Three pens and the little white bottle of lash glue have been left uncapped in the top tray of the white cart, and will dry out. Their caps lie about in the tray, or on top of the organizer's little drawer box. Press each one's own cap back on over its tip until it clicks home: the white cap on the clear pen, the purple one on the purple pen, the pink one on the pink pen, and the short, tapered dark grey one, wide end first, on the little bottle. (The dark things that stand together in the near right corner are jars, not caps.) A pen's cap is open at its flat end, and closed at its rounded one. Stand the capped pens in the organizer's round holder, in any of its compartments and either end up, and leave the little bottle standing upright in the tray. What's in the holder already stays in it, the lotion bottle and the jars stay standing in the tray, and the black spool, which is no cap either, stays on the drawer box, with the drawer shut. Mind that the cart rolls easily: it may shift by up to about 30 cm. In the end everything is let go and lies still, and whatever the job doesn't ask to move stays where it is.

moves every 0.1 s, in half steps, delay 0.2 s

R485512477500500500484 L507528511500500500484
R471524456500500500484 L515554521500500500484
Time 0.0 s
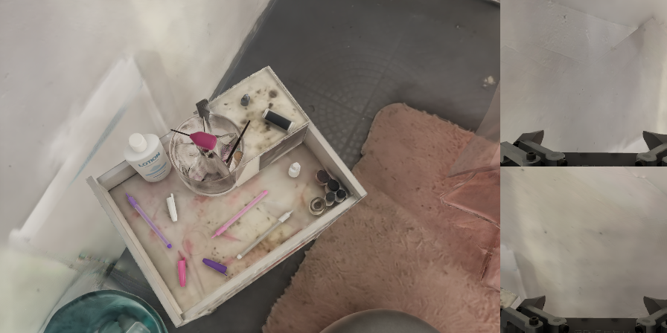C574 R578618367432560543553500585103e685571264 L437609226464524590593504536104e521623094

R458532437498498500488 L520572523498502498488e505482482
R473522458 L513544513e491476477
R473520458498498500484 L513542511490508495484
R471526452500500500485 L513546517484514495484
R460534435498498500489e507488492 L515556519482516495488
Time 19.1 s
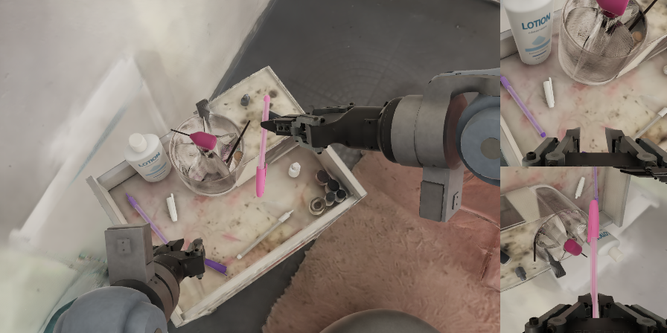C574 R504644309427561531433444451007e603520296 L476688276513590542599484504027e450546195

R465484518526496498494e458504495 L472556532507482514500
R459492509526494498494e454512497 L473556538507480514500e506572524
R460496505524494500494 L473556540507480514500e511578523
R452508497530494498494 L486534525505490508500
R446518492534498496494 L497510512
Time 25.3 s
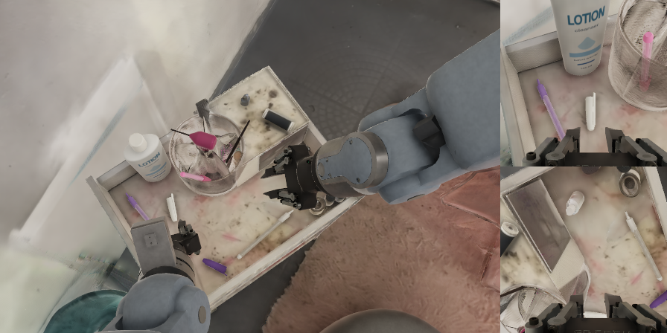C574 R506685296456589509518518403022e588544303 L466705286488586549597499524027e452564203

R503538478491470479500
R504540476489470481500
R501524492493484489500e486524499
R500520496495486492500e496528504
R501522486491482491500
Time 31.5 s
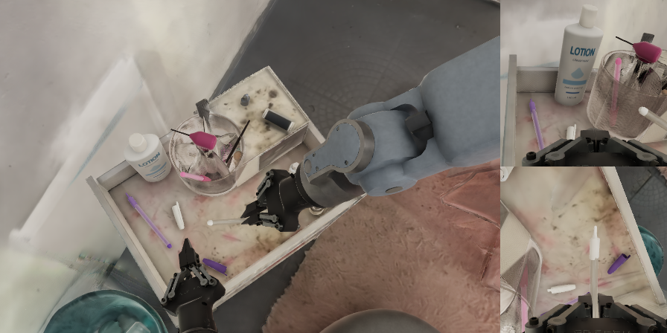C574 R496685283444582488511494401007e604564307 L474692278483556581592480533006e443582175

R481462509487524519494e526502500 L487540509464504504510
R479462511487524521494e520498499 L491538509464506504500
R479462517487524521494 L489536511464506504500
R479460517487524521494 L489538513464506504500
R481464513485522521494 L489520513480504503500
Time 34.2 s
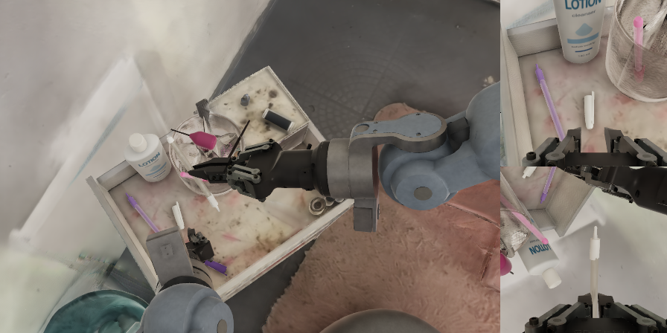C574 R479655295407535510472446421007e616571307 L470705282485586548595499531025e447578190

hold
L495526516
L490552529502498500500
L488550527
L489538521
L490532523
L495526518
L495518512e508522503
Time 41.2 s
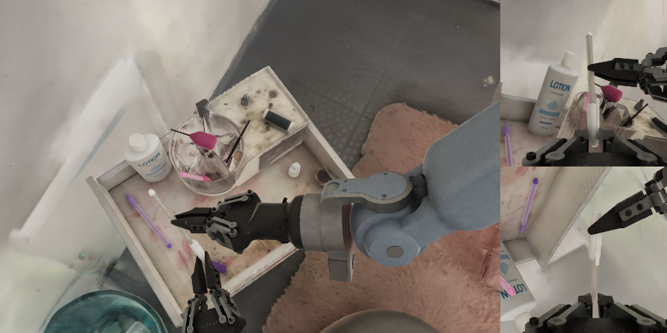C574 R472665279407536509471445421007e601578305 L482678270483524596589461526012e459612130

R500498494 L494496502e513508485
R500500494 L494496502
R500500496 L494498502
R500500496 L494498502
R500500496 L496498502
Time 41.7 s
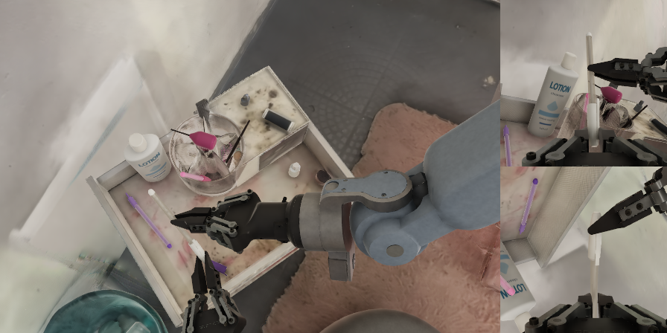C574 R472665279407537508471445421007e602578305 L482678270483524596588461526012e460612129

R500502496 L496498502
R500502496 L496498502
R500502496 L496498500
R500502496
R500502496
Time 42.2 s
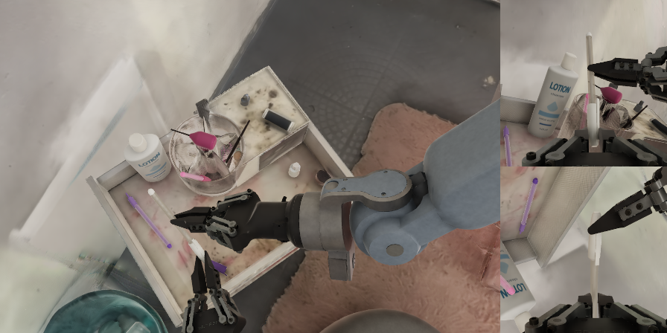C574 R472665280407537508471445421007e602577306 L482678270483523596589461526012e461613128

R500502496
R500502496
R500502496
R502502496502500500522
R502502496502500500522
R500502498500500500517
R495494514502502502505 L506510494
R497496512 L506510494
R499496508 L504508496
R500498506 L502506498
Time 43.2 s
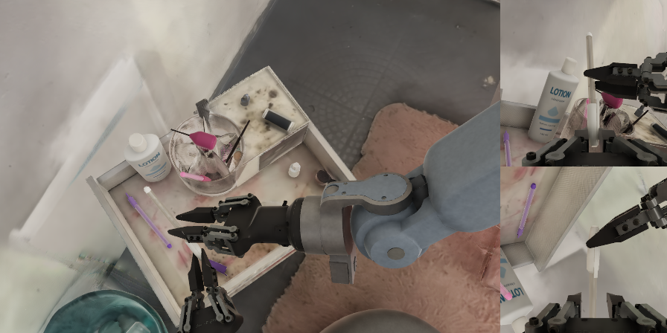C574 R472665278407537507472445421027e602577306 L481676271482522596589461526012e461613128

R527494518502500496500
R552490530507498492500
R552488530507498492500
R540494535509496487500 L509488491499500486490
R537504551513494481500 L515474483500498472490e506486466
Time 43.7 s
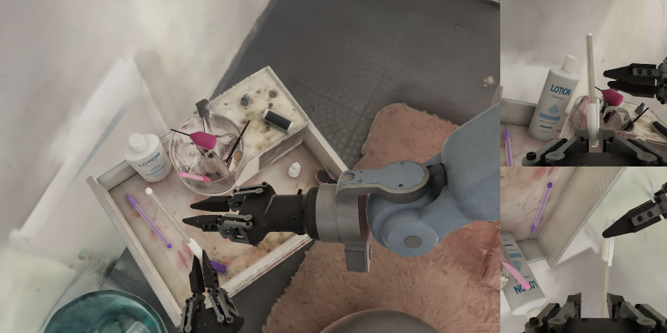C574 R479665282409540508470448420027e606573306 L481677270482523596589462526012e461613128

R528500556513496483500 L515466485502498476490e509488462
R526504558513496481500 L517468483502498476490
R528508564515494479500 L517466481502498472490
R524504564513496483500 L515466485502498476490
R526504562513494483500 L517464487502498474490
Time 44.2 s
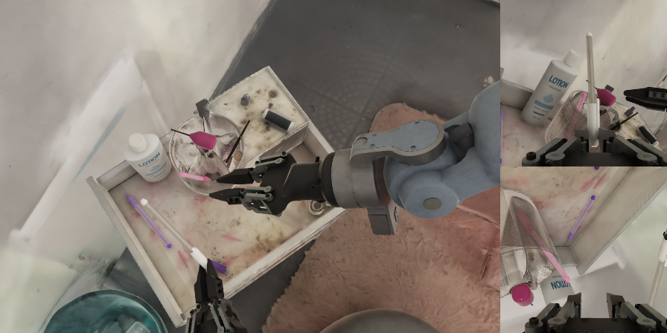C574 R487667293416554508467462414027e611563307 L484673266486527595578444528012e461609122

R528508564513492481500 L519462487502496470490e506484470
R524504564513494483500 L517464489502498476490e510488473
R524504562511494483500 L518464493502498476490
R526506562511490479500 L514460495500496472490
R522504562511492483500 L516462499502496476490
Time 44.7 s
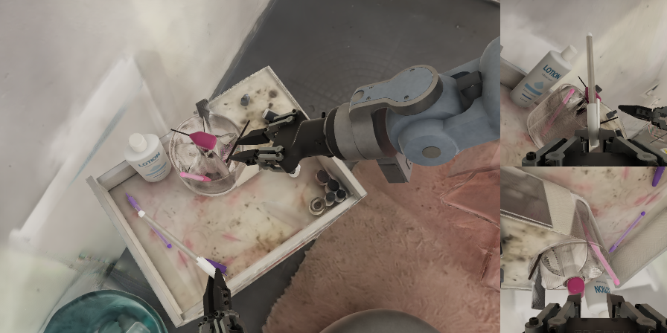C574 R495670308426566510467477408027e612555307 L488666263490530595562427530012e461605116

R522502564511492483500 L516460505502496476490
R530510564511490479500e474466494 L517462509500496472490
R522502562511490483500e472470494 L513460511499498478490
R522504562511490483500 L513462517499498478490
R528508566511490479500 L511462523500496472490e506510500
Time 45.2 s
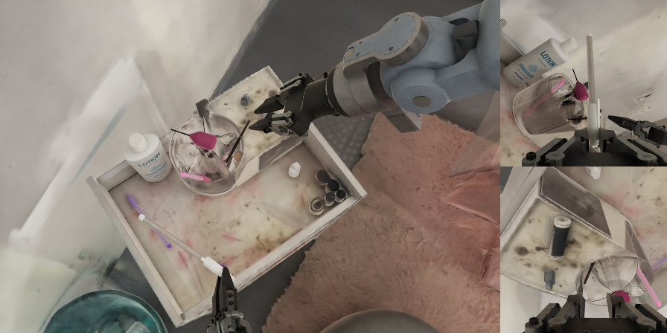C574 R502673322438578510472490404027e609548306 L492658263494534594541415533012e461602114

R524504562509490481500 L511462523502496476490e508514501
R508496537505496492500 L510464527500494472490
R501496516 L514464533496492466490
L511454543498492464490
L511454543498494464490
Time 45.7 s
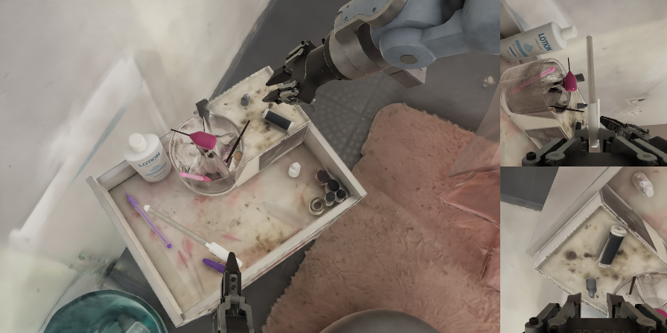C574 R507675333448584511478499402027e604544305 L494652268498537593517409537012e462604116

L507456543496492464490
L509456545496490464490
L509454545496490464490e519552539
L507458543494490464490e527558542
L503460542494490466490
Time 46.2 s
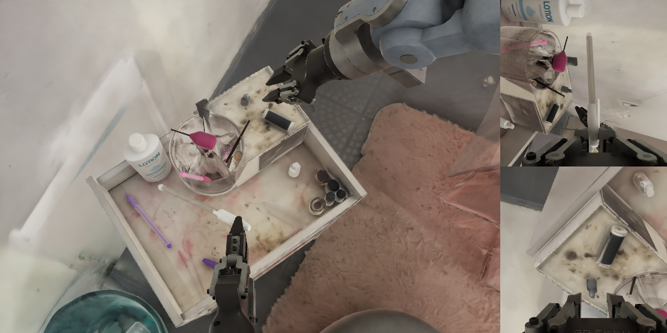C574 R507675333448584511478499402027e604544305 L498643278505542591482411542012e463613124

L503462544494490466490
L499466548492488463490e546566565
L499472550492488463490e559574572
L493488550492486463490
L487498551490486465490
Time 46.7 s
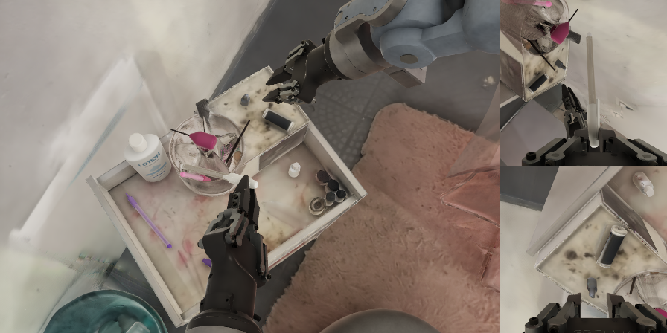C574 R507675333447584511478499402027e604544305 L500634288512545588451425545012e471628138

L481512547488486465490e560548566
L477522543488488465490e574550561
L476538534488486463490
L472542530486484463490
L474546526486486463490e561526546
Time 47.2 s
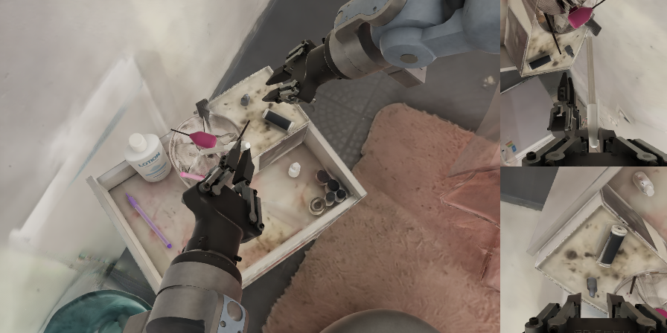C574 R507675333447584511478499402027e604544305 L498636300518549585426450544012e486640155

L474544528486486465490e569526555
L478548523484486465490
L479548519484486465490
L483540513491490479490e552512532
L492538505496496494490e559514522
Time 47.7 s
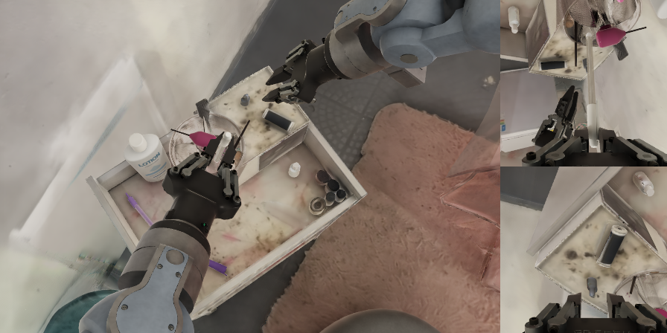C574 R507675333447584511478499402027e604544305 L494647306524553581410482539012e498645165

L500546502
L492556501
L490570499e534508496
L492574499e536508498
L494572500
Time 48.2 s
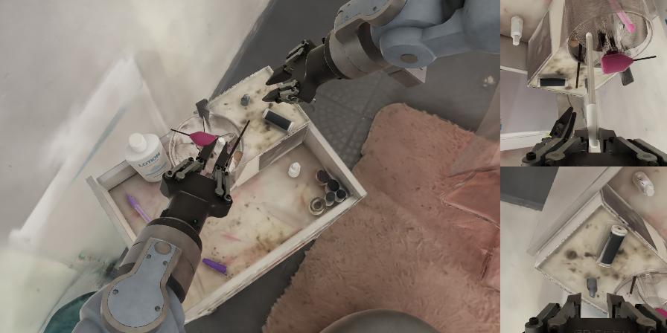C574 R507675333447584511478499402027e604544305 L491659307525553581408487537012e507647168

L492564501
L494554502
L496546500
L496538500
L496528502
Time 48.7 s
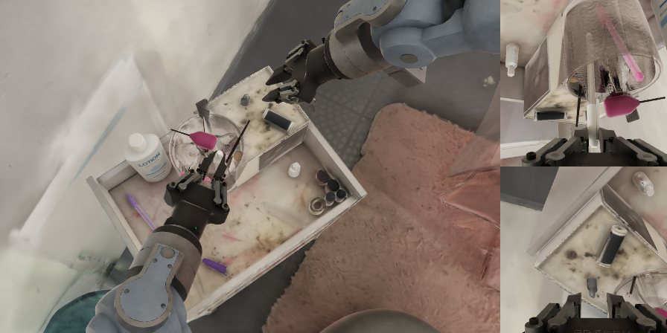C574 R507675333447584511478499402027e604544305 L490674308525553581408488537012e512648168

L498520502
L498516500
L498514500
L498516500
L498514502
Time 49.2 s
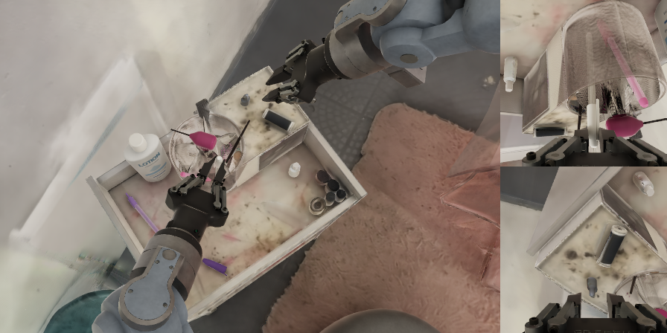C574 R507675333447584511478499402027e604544305 L489680308525554581408488537012e512648167

L498512502
L498510502
L498506502502500500519
L498500502502500500519
L498500500500498500516
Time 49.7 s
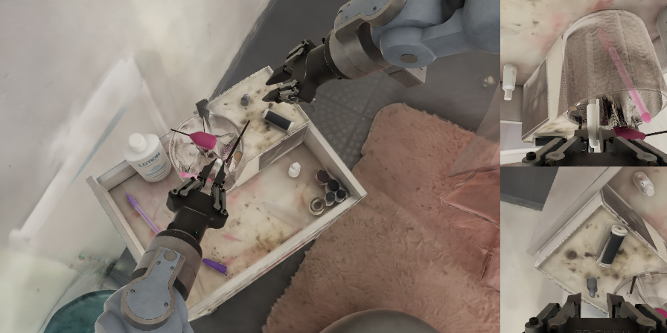C574 R507675333447584511478499402027e604544305 L489684308525553581408488537013e513648167

L500500500500498500505
hold
hold
hold
hold
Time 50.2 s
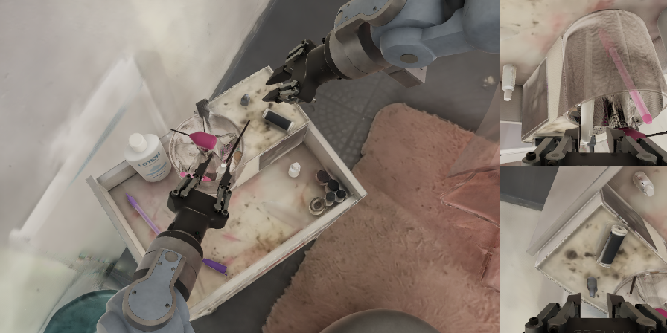C574 R507675333447584511478499402027e603545305 L489684308525553581408488536030e513648167

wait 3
R482524503 L503488480496504500500
R463546508502500498500 L507474462494506500500
R458558501 L505466458494506502500
R468550504 L526482470486514499500
R478542507 L543496479476522498500
R486532501 L551500491474526500500
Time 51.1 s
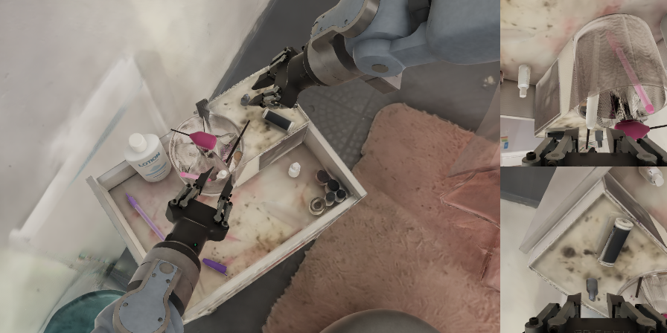C574 R500682335448584512478500402027e596550306 L491680301529557577409491541030e510648165

R488522497 L549506493474526500500
R492514497 L551512493474526500500
R494512496 L546514495474524500500
R498508496498498500473 L526510498484514499500
R498506494498498500473 L504506500494504500500
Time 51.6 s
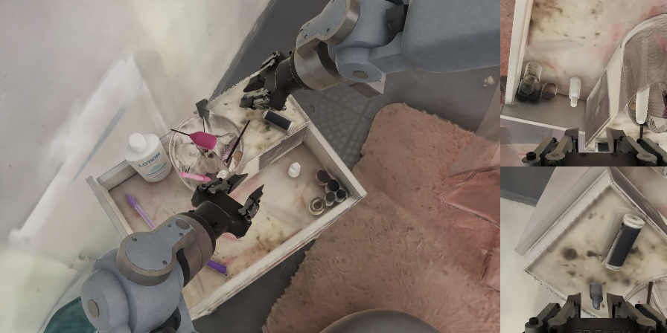C574 R497687336448584513478501403027e592555305 L505681298544572554421504561030e499644173

R500506496500500500483 L500506498
R500506494500500498487
R501506492500500498487
R500504494500500500487
R505476490498504500490
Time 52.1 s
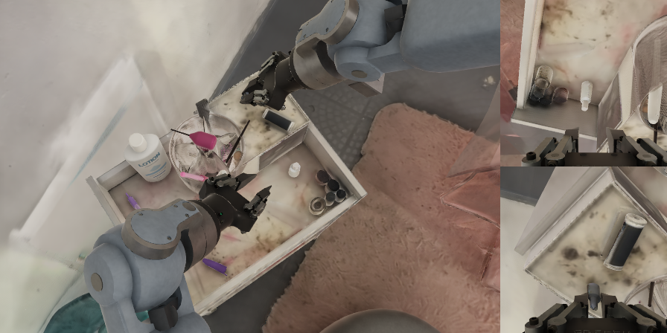C574 R497687336448584512478501402014e592555305 L507682298546574548423507563030e496642177

R509446487498508498490
R504420494500510500490
R517446479502512502490 Le486496495
R541484459502514500490e532468500 Le484496493
R552504437498514498490e530478500 L496500500
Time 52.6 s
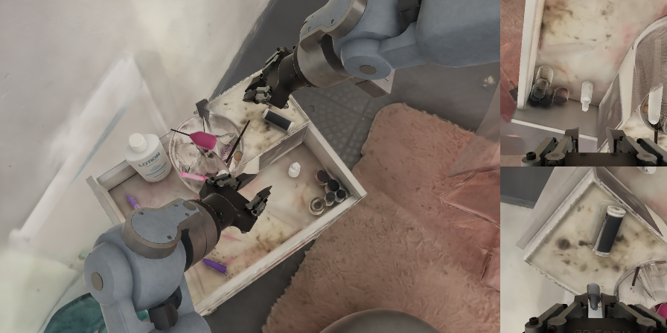C574 R499678334449585515472500404014e596549305 L507682298547574548423507564030e496642177

R531498460500510500490
R530502466500510500490
R541508461500514500490
R550512447500516500490
R532508464500510500490
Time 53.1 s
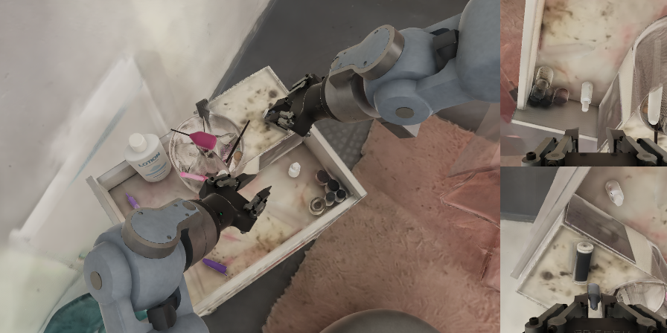C574 R509679323452585521461500408014e602546306 L507682298546574548423507564030e494642176

R530520464498510500490
R538530464500516500490
R547538451498516500490
R532526466500510500490
R515530487500508500490
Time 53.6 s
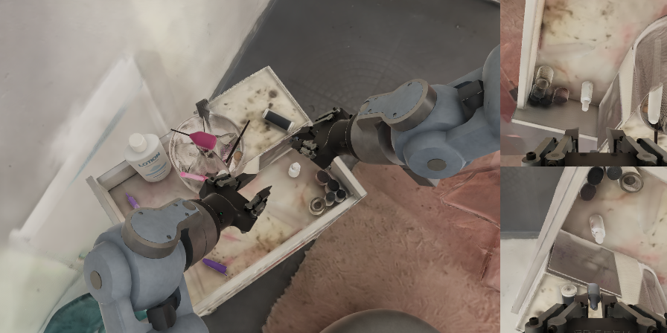C574 R518684314454585527450500414014e606549306 L507682298546574548423507564030e494642176

R502534500500510500490
R502536502500510500490
R500526504502506500490
R502522506502506500490e482514499
R500518506
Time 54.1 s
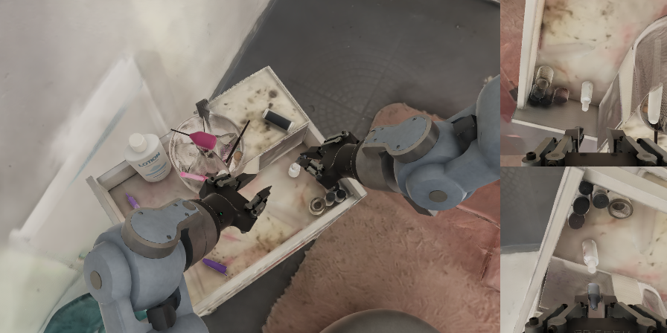C574 R521692310456585530443500418014e604555307 L507682298546574548423507564030e494641176

R502516506502504500490
R502514506
R502514504500504500490
R500514506500506500490
R500508506
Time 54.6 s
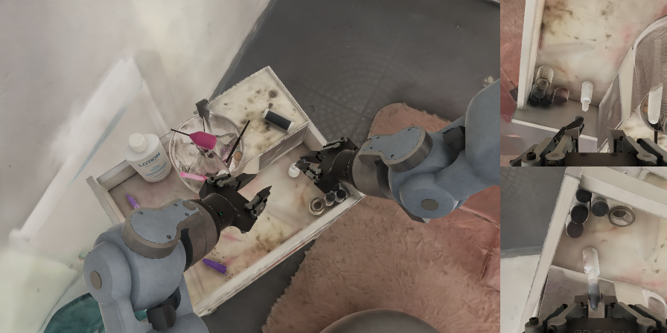C574 R521697310457585531441500419014e601559307 L507682298546574548423507564030e494641176

R498502506
R498498506
R500498506
R500498506
R500498506
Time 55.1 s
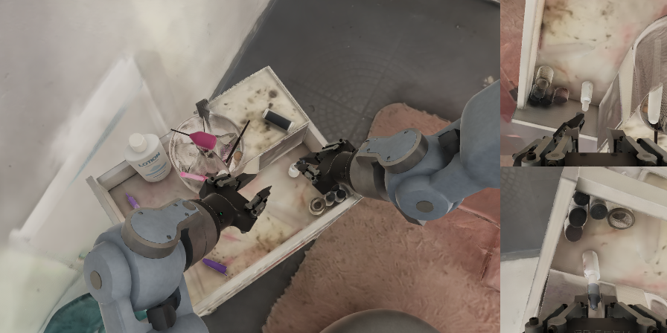C574 R521698310458585532439500420014e600560307 L507682298546574548423507564030e494641176

R500498504
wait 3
R494502504 L490506493505508512492
R488506505 L479512489510516527492
R490506501 L475514484512520531494
R498504498 L481514485510520531500
R500510496 L479516485510520531500
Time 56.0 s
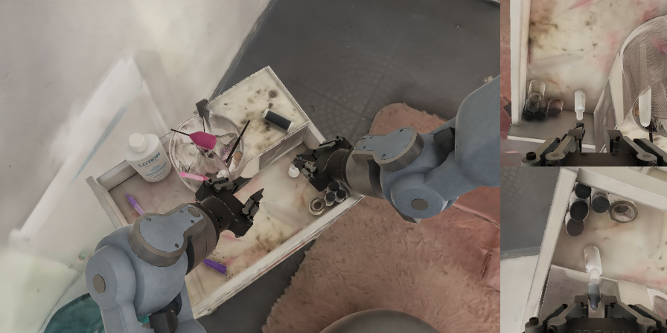C574 R520698312458585533439500421014e600561307 L504683296541577549428495569023e491641174

R500516498 L481514485510522531500
R500520496 L477514484508522531500e461484477
R500520498 L479512485506522530500e457480481
R498520498 L477510486506524532500
R498520498 L479512487506524530500
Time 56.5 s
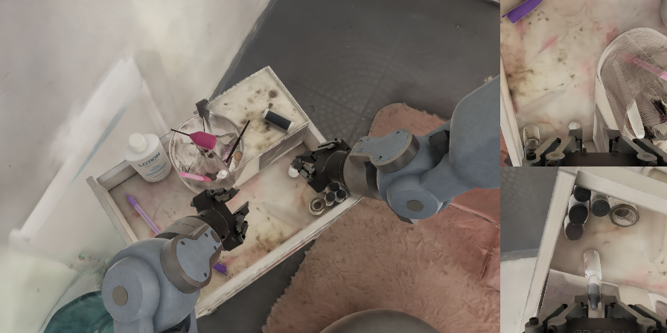C574 R520701311458585533439500421014e599563307 L497688293528583549446471579023e485639168

R506520494 L479512487504524530500
R513520489498498498490 L477512486502524530500
R515518487e484500497 L481510489502524530500
R519522485498498496490e482500497 L477512486502524530500
R519518487498498494490 L479512487500524530500
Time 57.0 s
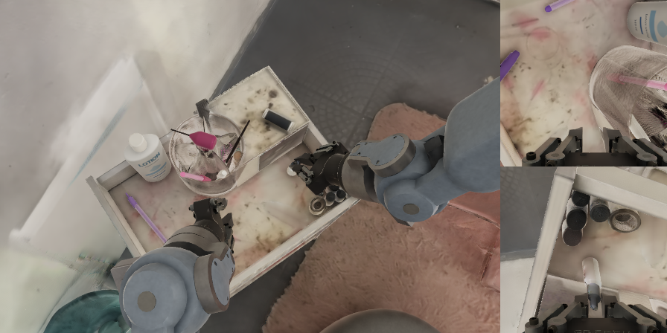C574 R520704311457584533439500421014e597565306 L491691289514587547474457587023e477635164

R519516489496500494490 L477512486500524530500
R513510493498500496490 L481512487498526530500
R508504497 L479512485496524530500e474478498
R504502498 L479510489496524530500
R502498500500498500490 L477512488496526530500
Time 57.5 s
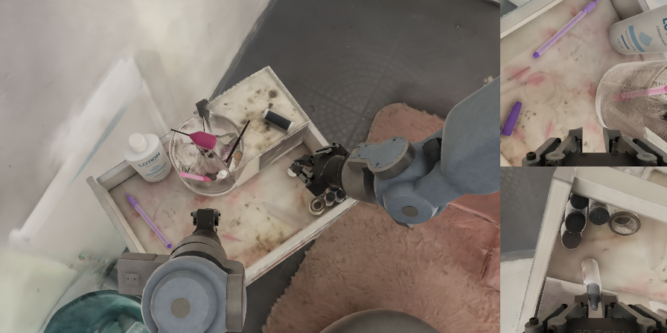C574 R520705311457584533439500421014e595565306 L484695285499589545506455589023e472631163

L479514487494526528500
Re492494499 L477512484492526528500
Re488492497 L477512486492524528500
L477512486492524528500
L477514484490526527500
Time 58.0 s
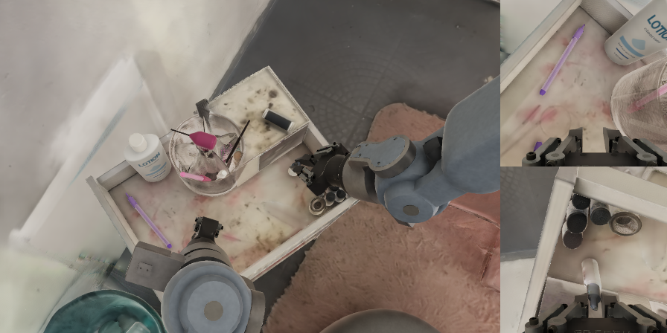C574 R520705311457584533439500421014e595564306 L478698282486590542536465587023e467626163

L475514484488524529500
L475514486486524529500
L477514486486524527500
L479512489488522523500
L483512489489518519500
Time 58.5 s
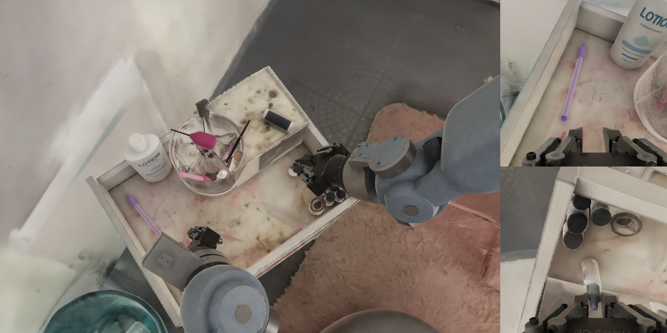C574 R520705311457584533440500420014e594563306 L472701278472588538561486578023e464623165

L483510489489514517500
L490504495493508510500
L494504498495508508500
L490504497493510512500
L490508493491512513500
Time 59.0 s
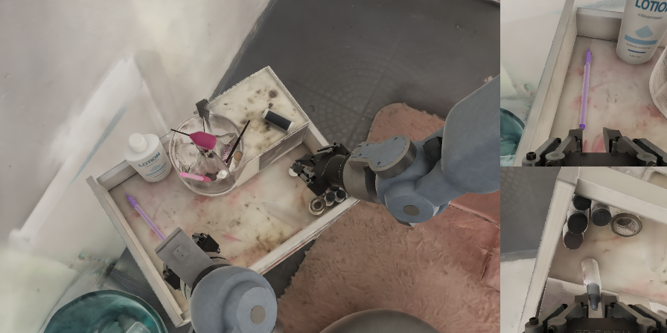C574 R520705311457584532440500420014e594563306 L468703276464587535571501570023e462621168

L490506495493512512500
L492504497495508508500
Re490496497 L496502500
Re490496497
hold
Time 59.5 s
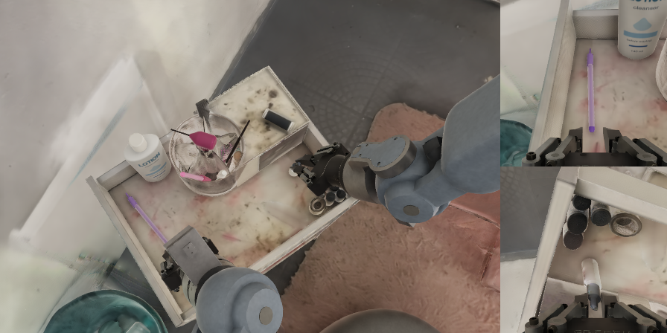C574 R520705311458585532440500420014e594563306 L466704275460585534576511564023e462620169

hold
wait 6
L489526511500498500500
L478552523500496500500
L477552517
L477542509
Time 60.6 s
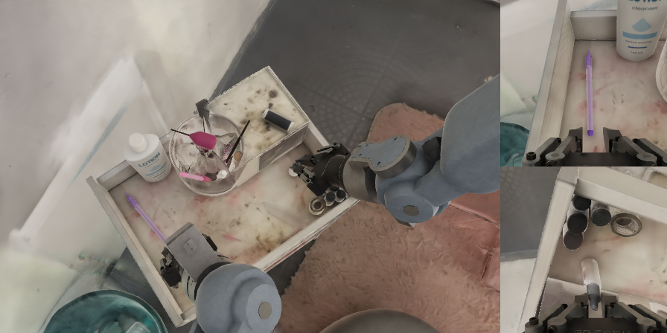C574 R520705311457585532440500420014e593563306 L465707277460585534576511564023e463621170

L481536509
L486528507
L488520505
R500500500500500500521 L494512504
R500500500500500500521 L496506502
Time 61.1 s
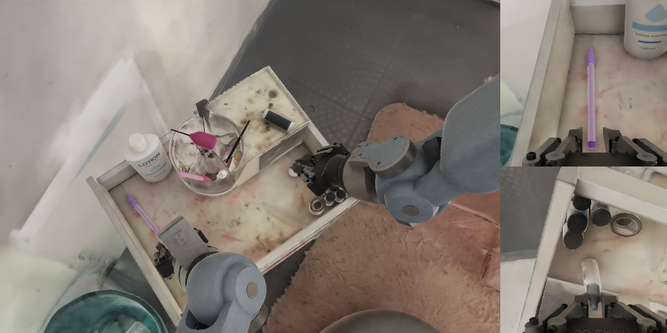C574 R520705311457585532440500420014e593563306 L461716280459585533575511565023e465623174

R500500500500500500518 L498502502500498500478
R500500500500500500506 L500500502500498500478
L500500502500500500487
L500500502500500500494
L500500502500500500494
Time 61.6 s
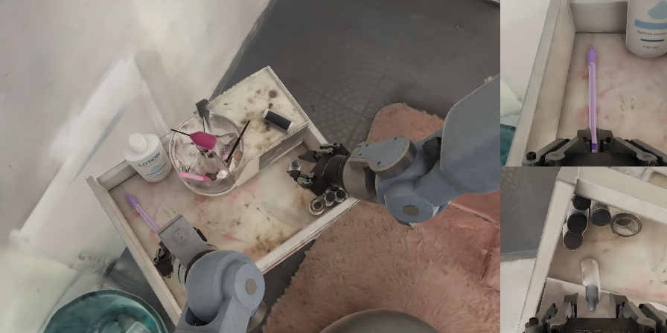C574 R520705311457585532440500420034e593562306 L460718280459585532575512565007e466623175

L500500500500500500494
R509472493500500500492
R519446485500500500492
R523430483500502500494
R515456487
R488474471496498498500
R469480456494496496500
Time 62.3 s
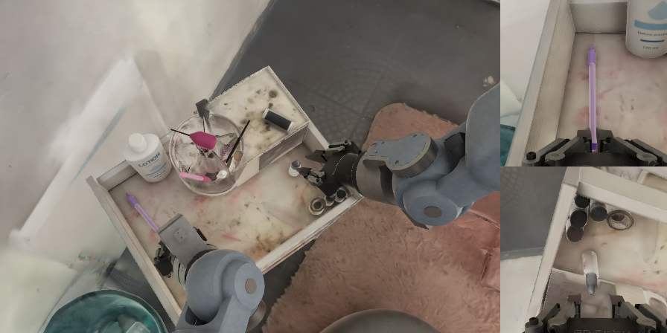C574 R523695309457584533439500421027e596555306 L460718280459585532575512565007e466623175

R455474455496494498500e462480491
R457492455494494496500e456490491 L507478490506500498494
R455508451492492493500 L511456481510502497494
R449514451490490493500 L518446477512504495494e484496439
R470514466492494493500 L519464489508504495494e495502458
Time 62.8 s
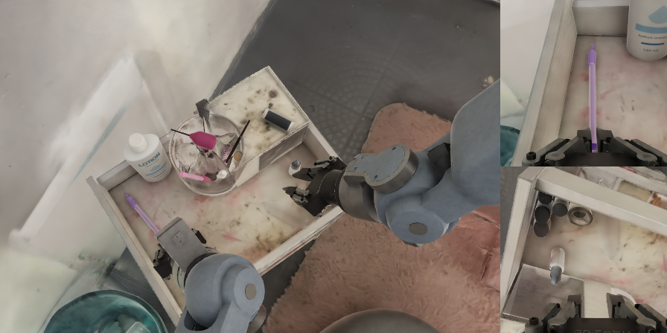C574 R515691298460587527442498418026e590551304 L460715279459585534575510565007e464622172

R468512468492496495500 L523474482512504495494
R461518455490494493500 L524470472518504493494
R450520445490490493500 L525468460521506491494
R468514468494494496500 L521476479514506493494
R468514468492494495500e486528497 L522478477514504495494
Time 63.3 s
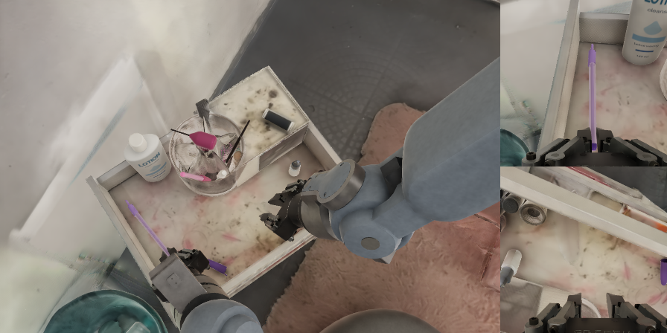C574 R505694287463591517448495415026e581554302 L464706273464581546577498564007e461620158

R461518455490492493500e482536495 L526470474520504493494
R449518447488492495500 L529472458521506491494
R468514468492496495500 L522480473513506493494
R468518472494496496500 L522478473513506493494
R461526459490492495500e477546488 L524470470519506491494
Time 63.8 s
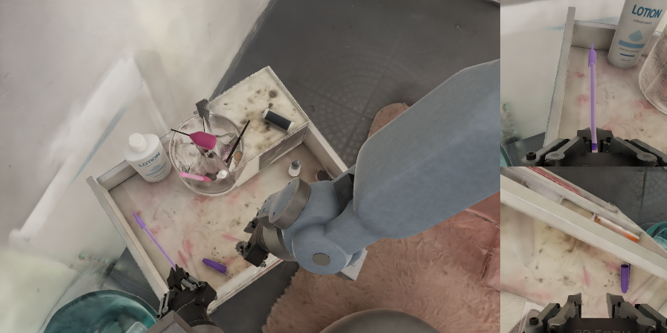C574 R495698276467594507454490412026e573560299 L469700266471575559579484559007e458614142

R449530447488490495500e473556484 L527472458521506491494e503470426
R470522474492496495500 L522482475512504495494e507486454
R487508491 L522480469513504493494
R500504504 L524466468521506491494
R502504500e516520507 L523474457519506491494
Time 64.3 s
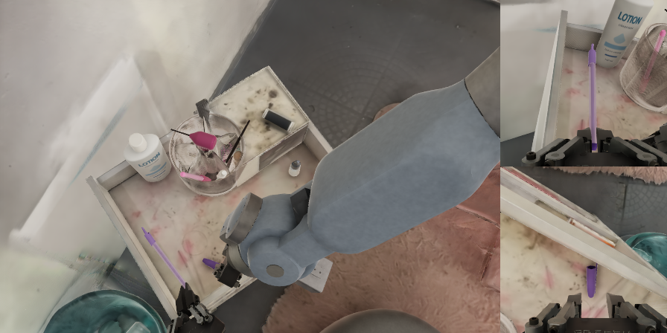C574 R487702267470595499458486410026e568568296 L474693259479567571580471552007e457608128

Re518522507 L520486477508504495494
R504504500 L513490481506504494494
L515484483510504495494
L510488477508502497494
L513490483506504496494
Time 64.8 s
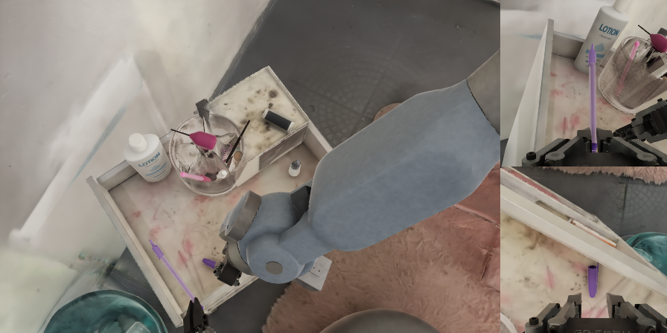C574 R487702267470596499458486410026e569570297 L478688252486559579580460544007e457601119

L509492487506504496494
Re512514505 L507494488506502496494
Re512514505 L509494487504502496494
L509494487504502496494
L507494488
